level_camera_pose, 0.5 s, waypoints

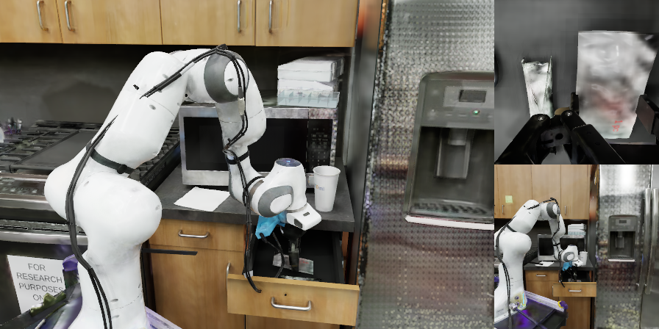R 149 718 1076, 11 99 9, 14 -11 98, 60. Camera 608, 0 35 94, 100 0 0
R537679519511599509514489598060

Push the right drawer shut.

R537679519510599509514489598074
